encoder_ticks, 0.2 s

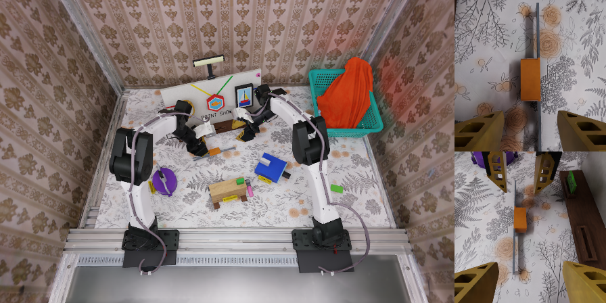R joints 18 141 119 -63 -54 -81, 415 -9 86, -23 78 -58, 97 25 -4, 54. L joints -17 114 78 -45 30 53, 362 123 55, 1 -52 -85, -94 -30 17, 44. Camera -165 4 949, 49 2 -87, 0 -100 -3
2256,3649,3405,1334,1429,1131,54,1851,3345,2941,1539,2390,2649,44

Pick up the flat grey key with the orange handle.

2256,3650,3404,1336,1431,1135,54,1839,3365,2933,1564,2388,2636,44
